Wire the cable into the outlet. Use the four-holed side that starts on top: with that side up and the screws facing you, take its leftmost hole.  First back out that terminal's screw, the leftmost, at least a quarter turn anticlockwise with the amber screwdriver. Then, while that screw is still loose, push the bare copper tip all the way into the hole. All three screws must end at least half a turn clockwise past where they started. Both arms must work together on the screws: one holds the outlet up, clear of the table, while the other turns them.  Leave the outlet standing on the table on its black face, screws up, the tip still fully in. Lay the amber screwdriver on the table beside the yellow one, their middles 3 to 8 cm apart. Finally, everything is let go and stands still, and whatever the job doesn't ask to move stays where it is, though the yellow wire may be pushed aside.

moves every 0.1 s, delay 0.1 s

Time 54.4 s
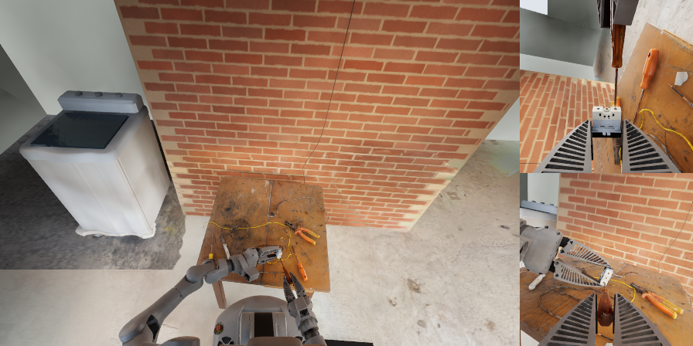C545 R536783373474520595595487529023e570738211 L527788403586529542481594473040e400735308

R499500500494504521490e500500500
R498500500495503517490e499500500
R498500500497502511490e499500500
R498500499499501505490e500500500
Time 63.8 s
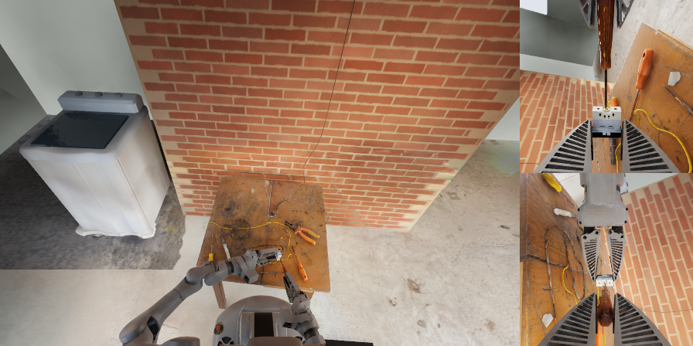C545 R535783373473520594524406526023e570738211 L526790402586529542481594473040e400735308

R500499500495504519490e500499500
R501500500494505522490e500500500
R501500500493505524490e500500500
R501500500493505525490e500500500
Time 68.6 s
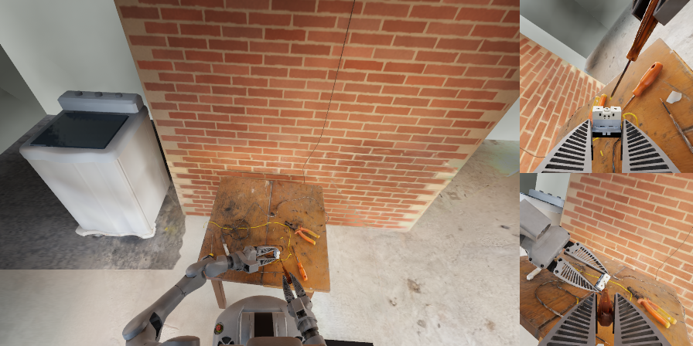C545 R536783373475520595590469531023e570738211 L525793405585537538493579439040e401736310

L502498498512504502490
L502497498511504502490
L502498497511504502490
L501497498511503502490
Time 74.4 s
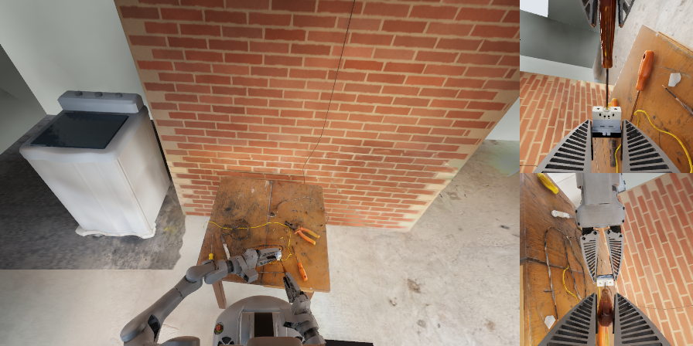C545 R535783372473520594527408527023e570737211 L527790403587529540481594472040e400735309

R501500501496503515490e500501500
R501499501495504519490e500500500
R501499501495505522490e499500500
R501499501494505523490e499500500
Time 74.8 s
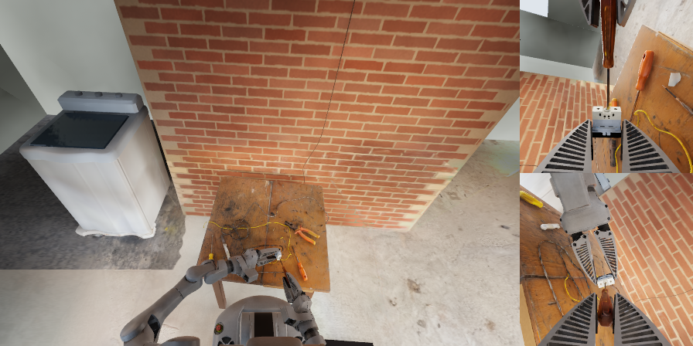C545 R535783372473520594549419532023e570737211 L527790403587529540481594472040e400735309

R502499501494506524490e500500500
R502498502494506524490e500500500
R502499501494505523490e500501500
R502499501494505522490e500501500
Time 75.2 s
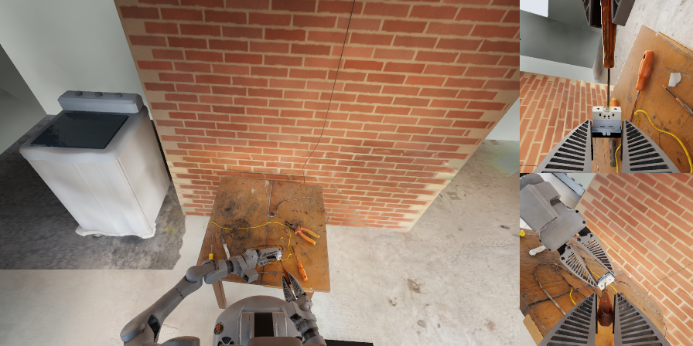C545 R535783372474520594576444533023e570737211 L527790403587529540481594472040e400735309

R502499502495505520490e500501500
R502499501496504516490e500501500
R502499501497503512490e500500500
R502500501498502508490e500501500
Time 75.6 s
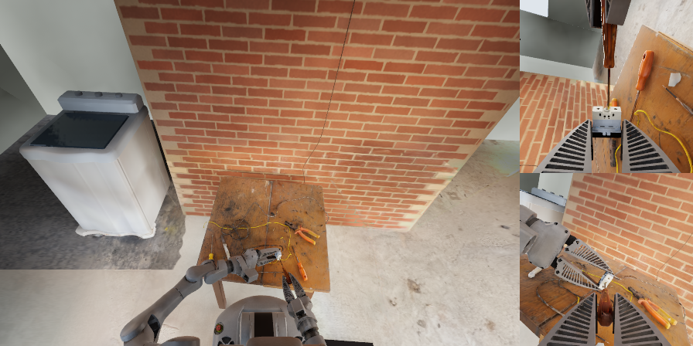C545 R535783372474520594590469532023e570737211 L527790403587529540481594472040e400735309

R502500501499501503490e500501500
R502499501
R502499501
R502500501
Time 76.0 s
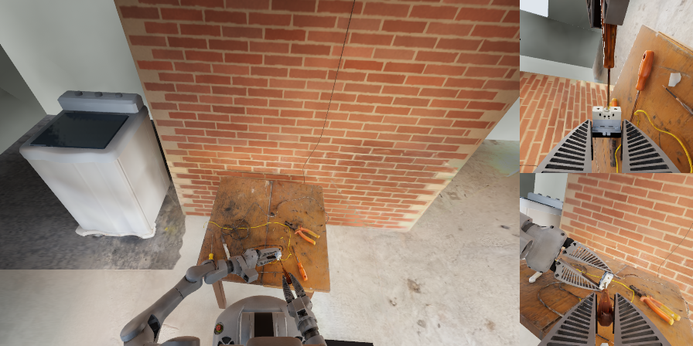C545 R535783372474521594591473531023e570737211 L527790403587529540481594472040e400735309

R502500501
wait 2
R501500501501500498490e500500500
R501500501503498492490e500500500
R500499500505497484490e500500500
R500499500506496479490e499500500
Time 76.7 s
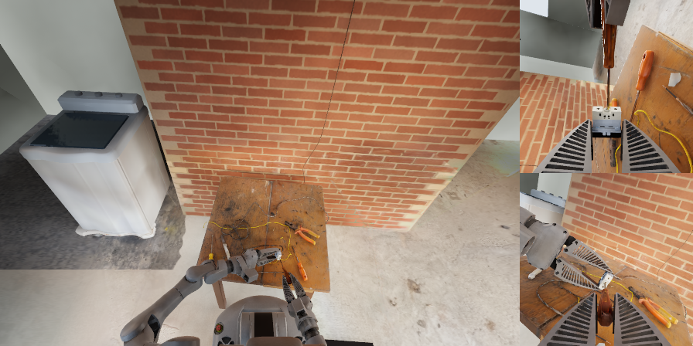C545 R536783373474520594588465532023e570738211 L527790403587529540481594472040e400735309

R500499500506496479490e499500500
R498500500505496482490e500500500
R498500500503497488490e500500500
R499500499501499495490e500500500
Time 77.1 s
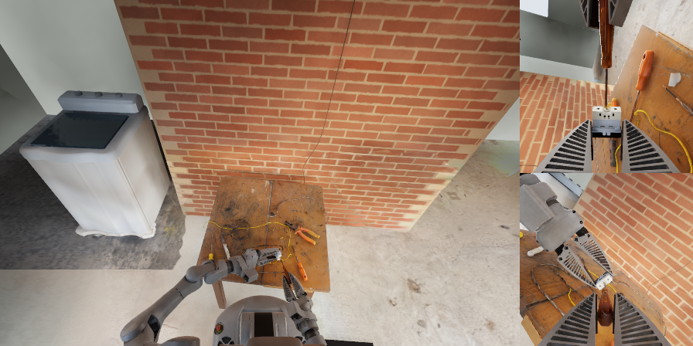C545 R536783373474520595573440533023e570738211 L527790403587529540481594472040e400735309

hold
hold
R498501499
R498501499
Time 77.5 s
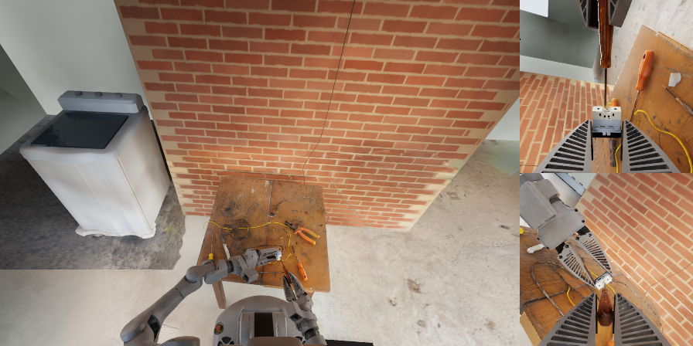C545 R536783373474520595572438532023e570738211 L527790403587529540481594472040e400735309

R498501499
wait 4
R500500500500500501490e501500500
R500500500499501504490e501500500
R500500500497502509490e500500500
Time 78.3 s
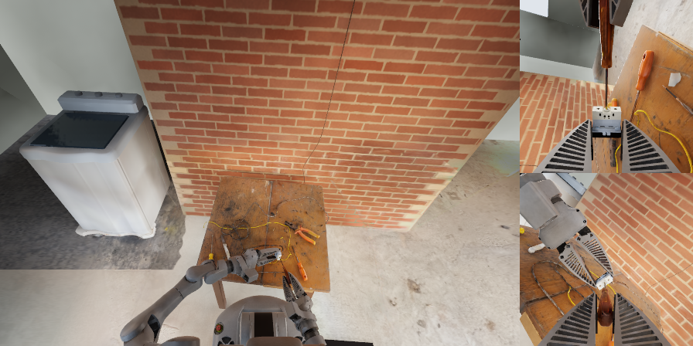C545 R536783373474520595572439533023e570737211 L527790403587529540481594472040e400735309

R500500500496502513490e500500500
R500500500496503516490e500501500
R502499501496504518490e500501500
R502499501495505520490e500501500
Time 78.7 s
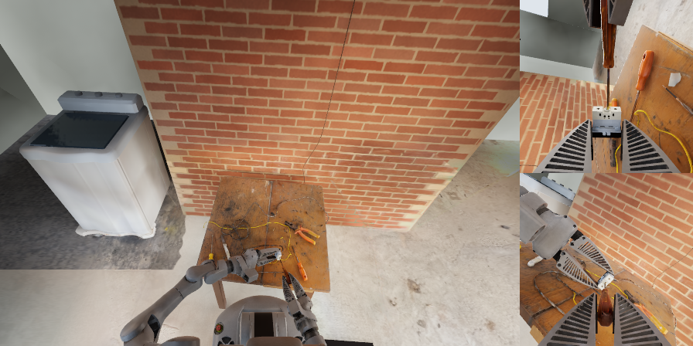C545 R535783372474520594584457533023e570737211 L527790403587529540481594472040e400735309

R502499501494505522490e500501500
R502500501494505523490e499501500
R502500501494505523490e499501500
R503500501494505523490e500501500
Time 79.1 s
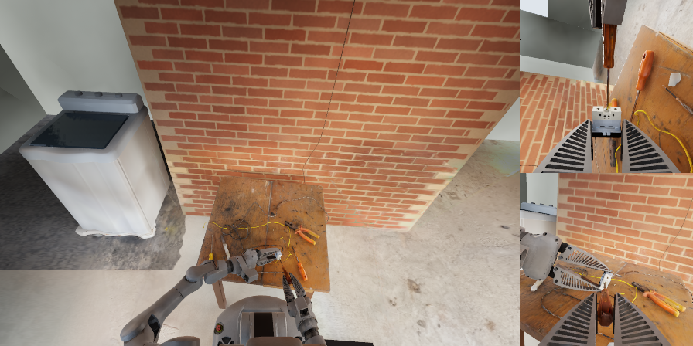C545 R536783372474521594595489528023e570737211 L527790403587529540481594472040e400735309

R503500501494505522490e500501500
R503500501495505521490e500500500
R503500501495505519490e500500500
R503500501496504516490e500500500
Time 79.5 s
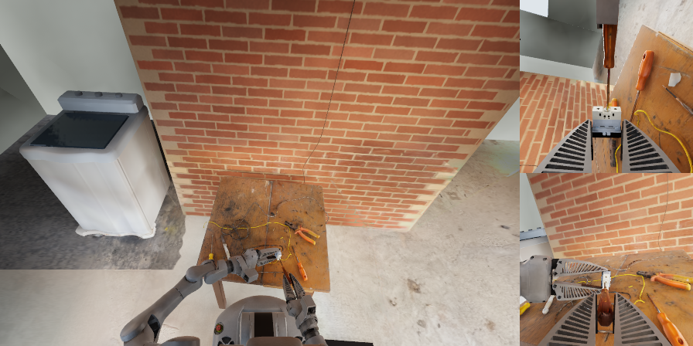C545 R536783372474521594595522521023e570737211 L527790403587529540481594472040e400735309

R503500501497504513490e500500500
R502500501497503510490e500500500
R502499501498502506490e500501500
R503499501e500501500
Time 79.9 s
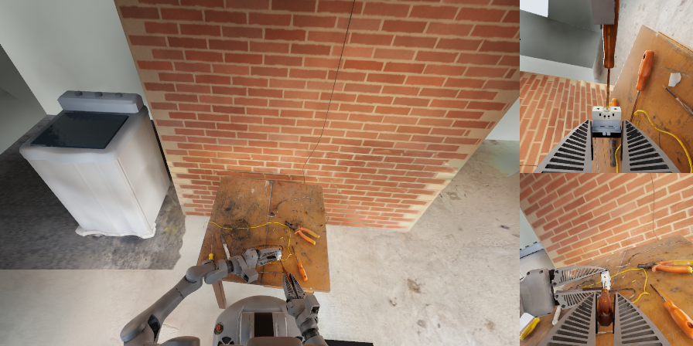C545 R536783373474521594591539516023e570737211 L527790403587529540481594472040e400735309

R503500501
R502500501
R502500501
R502500501
R502500501
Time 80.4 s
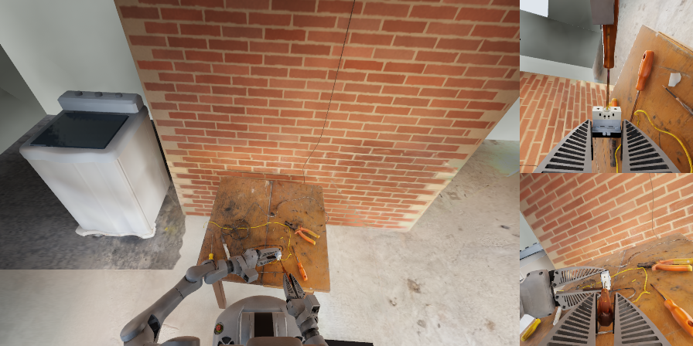C545 R536783373474521594590540515023e570737211 L527790403587529540481594472040e400735309

R502500501
R502500501
R502500501
hold
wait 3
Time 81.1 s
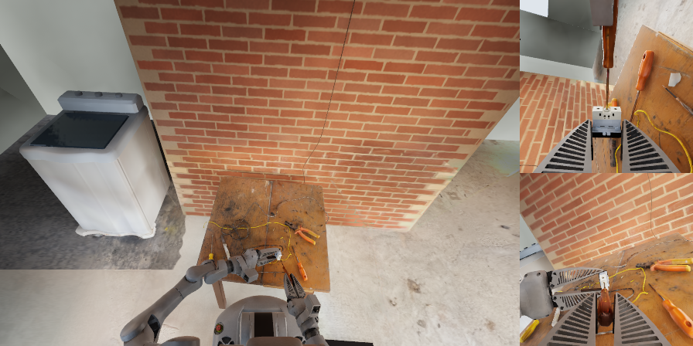C545 R537783373475521594590540515023e570738211 L527790403587529540481594472040e400735309

hold
R499499500500500502490e500500500
R499499500499501505490e500500500
R499499500498501508490e500500500
R499500500497502512490e500500500
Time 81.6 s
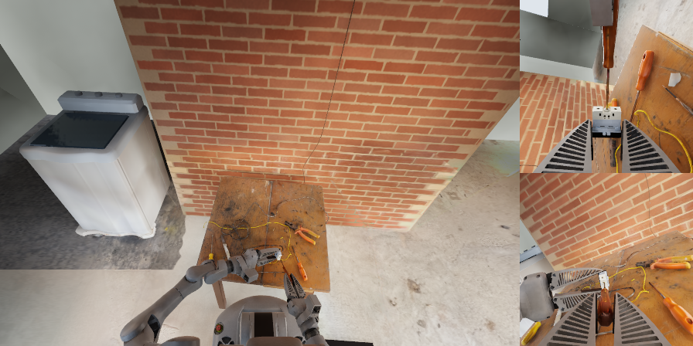C545 R537784373475521594588545513023e570738211 L527790403587529540481594472040e400735309

R499500500496503515490e500500500
R499500500496504518490e500500500
R499500500495504520490e500500500
R499499499494505522490e500500500
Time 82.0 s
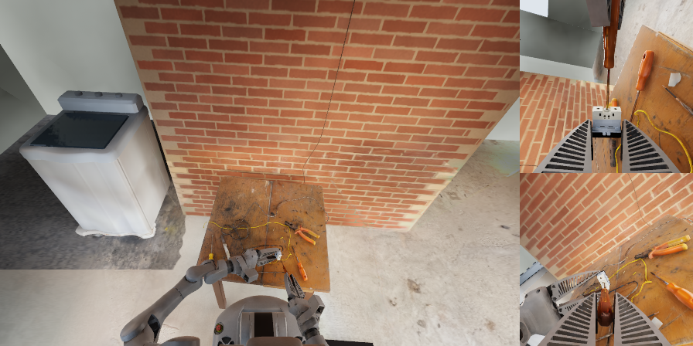C545 R537784373475522594576565505023e570738211 L527790403587529540481594472040e400735309

R498499499494505523490e500499500
R499500499494505523490e500500500
R499500499495505523490e500500500
R499499499495505522490e500500500
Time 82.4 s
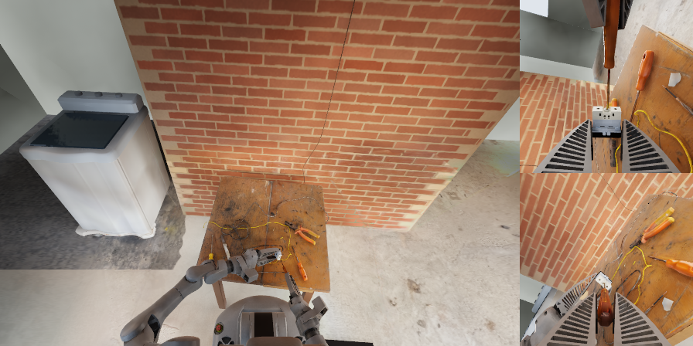C545 R537784373475522594549587493023e570738211 L527790403587529540481594472040e400735309

R498499500495504521490e500500500
R498499500495504519490e500500500
R498499500496503517490e500500500
R499498500497503514490e500500500
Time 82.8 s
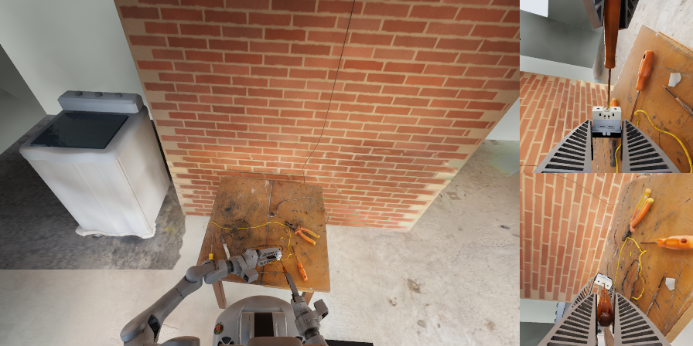C545 R537785373475522594521596483023e570738211 L527790403587529540481594472040e400735309

R499498500498502510490e500499500
R499498500499501506490e500499500
R499498500e500499500
R499498500
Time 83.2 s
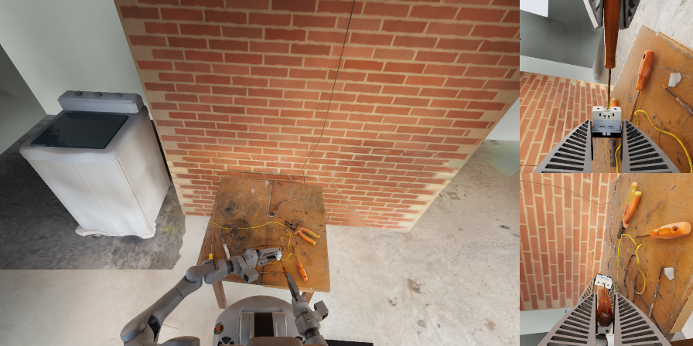C545 R537785373474522594509597479023e570738211 L527790403587529540481594472040e400735309

R499498500
R499498500
R499498500
R499498500
R499498500
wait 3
R500502499
R500502499
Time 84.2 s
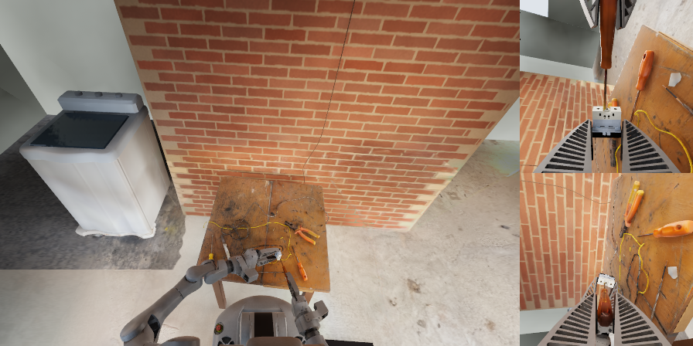C545 R536784373474521594508598480023e570738211 L527790403587529541481594472040e400735309

R500502499499500501490e500500500
R500502500498501504490e500500500
R500501500497502508490e500500500
R500501500497503512490e500500500
R500501500496504515490e500500500
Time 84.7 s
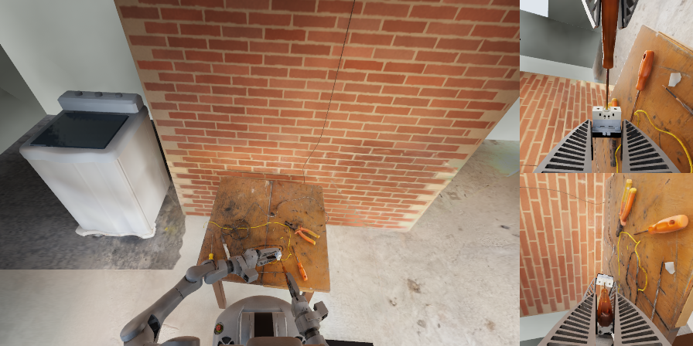C545 R536784373474522594499597477023e570738211 L527790403587529541481594472040e400735309

R500501500495504518490e500500500
R500501500495504520490e500500500
R500501500495505521490e500500500
R499500500494505522490e500500500
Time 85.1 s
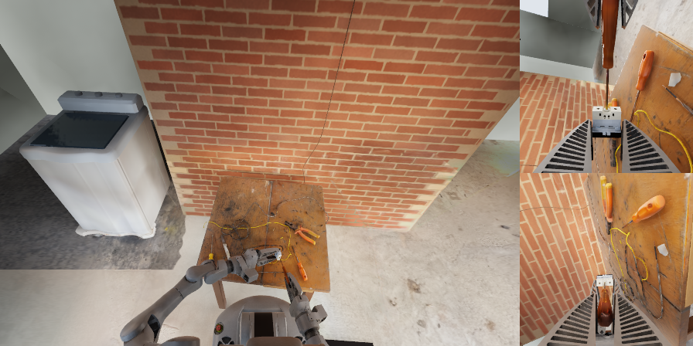C545 R536784373474522594471591471023e570738211 L527790403587529541481594472040e400735309

R499500500494505523490e500500500
R499501500494505523490e501500500
R499501500494505522490e501500500
R499500500494505520490e500500500
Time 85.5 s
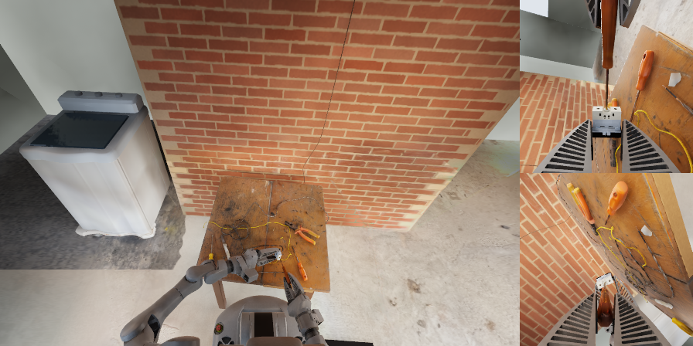C545 R536784372473522594440573466023e570738211 L527790403587529541481594472040e400735309

R499500500495504518490e500500500
R499501500496503516490e501500500
R499501500497503513490e501500500
R500500500497502510490e500500500
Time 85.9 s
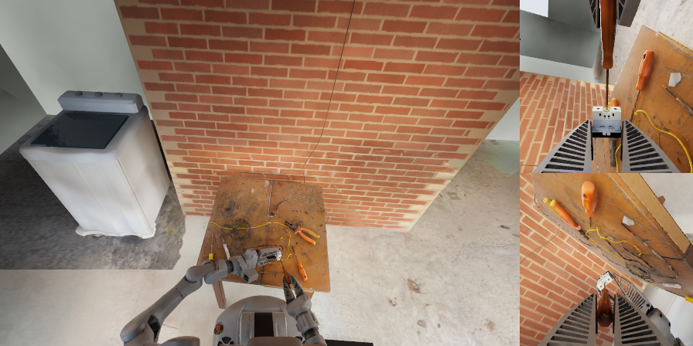C545 R536785372473522594422552466023e570738211 L527790403587529540481594472040e400735309

R500500500498501506490e500500500
Re500500500
hold
hold
